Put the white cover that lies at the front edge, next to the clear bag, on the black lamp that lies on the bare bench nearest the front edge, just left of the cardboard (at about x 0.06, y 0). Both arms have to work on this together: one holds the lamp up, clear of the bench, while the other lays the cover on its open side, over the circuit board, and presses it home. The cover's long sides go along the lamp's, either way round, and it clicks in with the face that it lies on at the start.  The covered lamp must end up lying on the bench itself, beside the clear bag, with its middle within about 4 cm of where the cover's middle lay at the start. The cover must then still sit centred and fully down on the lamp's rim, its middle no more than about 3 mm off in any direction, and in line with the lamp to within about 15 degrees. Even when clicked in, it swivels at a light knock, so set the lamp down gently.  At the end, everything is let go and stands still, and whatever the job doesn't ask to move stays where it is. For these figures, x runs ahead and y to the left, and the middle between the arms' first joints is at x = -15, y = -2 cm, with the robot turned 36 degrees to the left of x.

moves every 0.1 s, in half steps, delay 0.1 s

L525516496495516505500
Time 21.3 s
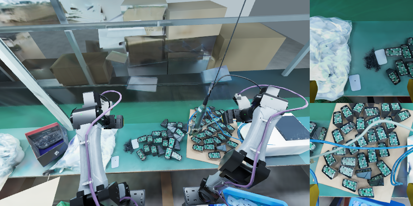C547 R600638352499589545600498505093 L441635345496587550600503503093

L550530491492532513500
L591554482486558522490
L614560476486576532490
L623560473487588536489
L622558477489590539494
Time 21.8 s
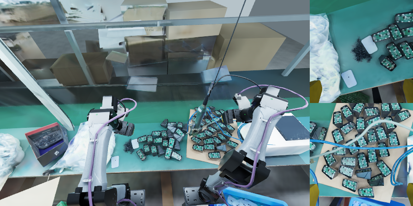C547 R600638352499589545600498505093 L461648340504593536593509465081

L617562480489590539490
L617568482487590538493
L618576487485590538490
L620582489483590540494
L620582487483590538491
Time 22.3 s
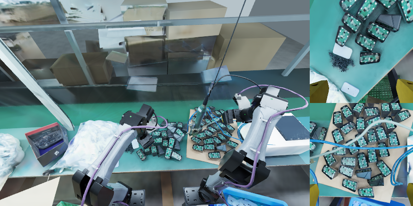C547 R600638352499589545600498505093 L489663334502598521550517415066

L621580485483590538494
L621580485484588534491
L624574488486586530494
L625572492489578525500
L625576492490572523500
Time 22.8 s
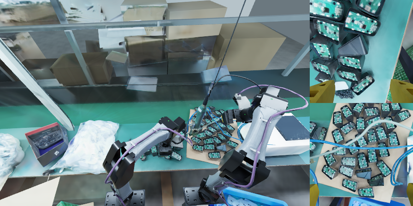C547 R600638352499589545600498505093 L515683329489599509493508401055

L607572491491560519500
L591566492491550517500
L564544495494536511500
L547528498496528509500
L524512500499518508500
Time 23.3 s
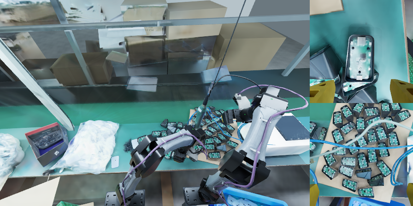C547 R600638352499589545600498505093 L533697327483598506465500407055

L510502500499512506500
L500498500499508506500
L498498500499506506500
L498498500501506506500
L498508500501506508500
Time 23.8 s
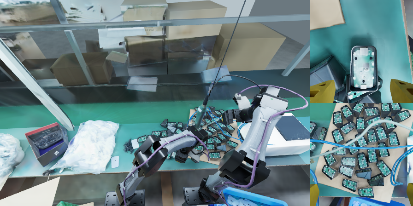C547 R600638352499589545600498505093 L534697327483598507462500408055

L497518495500506510500
L493532495498506510500
L491542494498504510500
L489544496499504508500
L485548495499502508500
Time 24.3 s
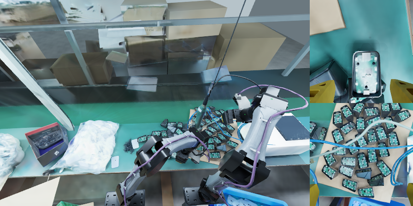C547 R600638352499589545600498505093 L535701327481598508459500409055

L485544495499502508500
L486538498
L486532498
L486528498
L487524496
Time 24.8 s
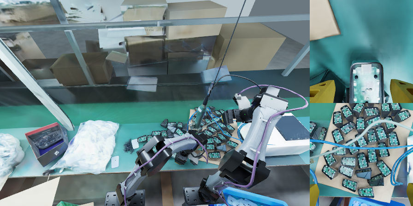C547 R600638352499589545600498505093 L534705327480598509459500409055

L487520496
L485518495497500506500
L483516495497500506500
L483516495497500506500
L487512496497500506500
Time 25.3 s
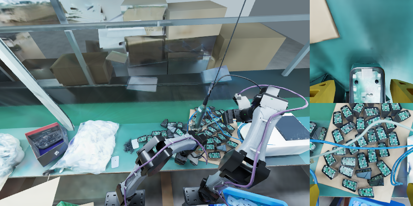C547 R600638352499589545600498505093 L533707327479597508459499409055

L492506499
L496502499
hold
hold
L498500500500500502481
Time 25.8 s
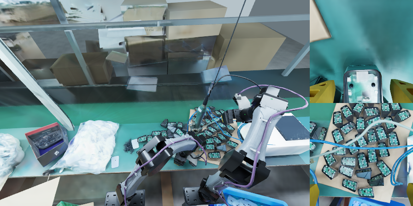C547 R600638352499589545600498505093 L533708327478597508458498409055

L498500498500500502481
L498500498500500500490
hold
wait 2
L498500500498500500492
L498500500498500500492
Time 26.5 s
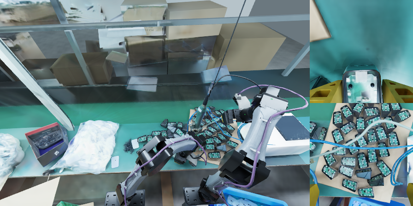C547 R600638352499589545600498505093 L533708327478597508458498409037

L498500498498500500493
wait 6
R483496481502500498500 L505482497
R468492464505498497500 L511466494
R437486434511498496500 L502424486502472502490
R414472411520496491500 L493382482502442500490
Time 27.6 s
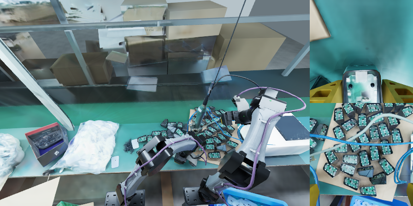C547 R597641348498590544600500505093 L533707326477597507459497409037

R397478404524492490500 L472382487504414499490
R393492408526490490500 L444398486502396498490
R395526426521486496493 L418420491502386500490
R401550442518484501493 L410430502504380499490
R401564462514476501494 L408442502504380499490
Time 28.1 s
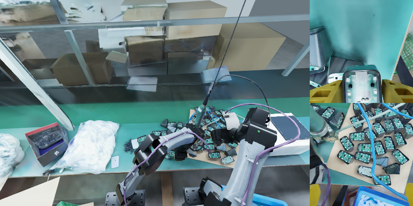C547 R578642329500585553599492512088 L526695327475597498505499400037

R401566476511468496500 L413450501504380499490
R397560487514458488500 L422454502507380497490
R400556492517456483500 L430456504507382497490
R402552501523460486494 L438458507507382495490
R406550512526466490494 L443460510509382496490
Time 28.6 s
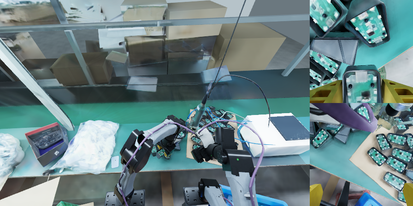C547 R549660320482583553584485553082 L507692330480596482574503433037

R412548529528480501494 L449464513509382496490
R411546543526490511500 L454468518511384496490
R401538551528496523500 L459470525511384494490
R388526557529496532500 L462474530513384494490
R374518555529496540495 L465474534515382495490
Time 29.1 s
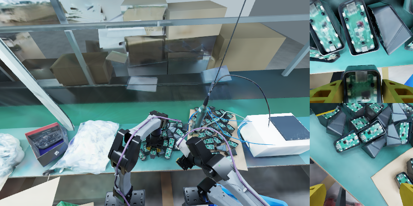C547 R530677321469579553569481570077 L493690332493596473600507496037

R365510553531496544495 L467474537515382495490
R358502546531498554495 L473474538515394495490
R354494541530500560500 L479474537515406495490
R367484537529504566500 L488474532515426495490
R378474537526506568500 L495474528515440495490
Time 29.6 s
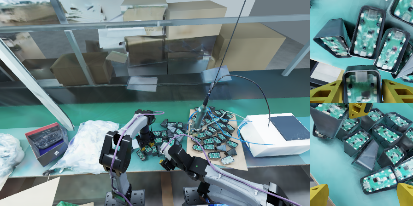C547 R506690324451569554564487575071 L484690336505597476584509553037

R404462536523508565500 L504474523515460495490
R421450534522510561500 L508474522513474494490
R446440529519510550500 L509474520513482494490
R464442522516508537500 L509474518513486494490
R479448516511508528500 L509474518513488494490
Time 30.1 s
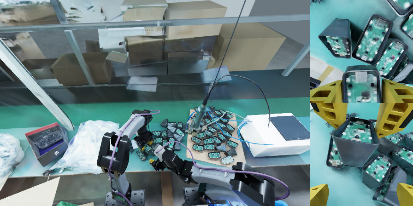C547 R494691327438553559567496574071 L483690337508597478577509564037

R487460514509506520500 L507474518513490494490
R492472509505506515500 L507476516511492494490
R495476507504506513500 L506482513509496496490
R497482506504504509500 L504490511505498497490
R497488504503502507500 L502494511
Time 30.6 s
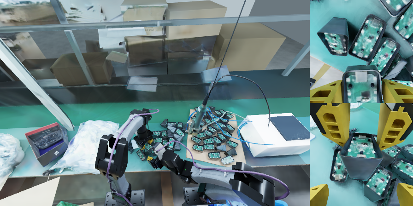C547 R493687328436546561569499572071 L484688338511598482574504567037

R500492502 L503494509
R500496500 L503496507
hold
hold
hold
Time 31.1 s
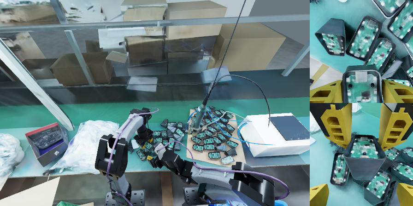C547 R493686328436545562569500572071 L484687339512598484574503568037

hold
R500488502501504508500
R499478504503508517500
R499480504503506515500
R497484504502504511500
R493490507501502506500
R490496510
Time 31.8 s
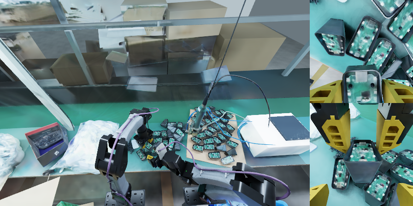C547 R493684328435540564571503570071 L484687339512598484574503568037

R483502517
R478510522
R473508526
R468498529
R466486530505500507500
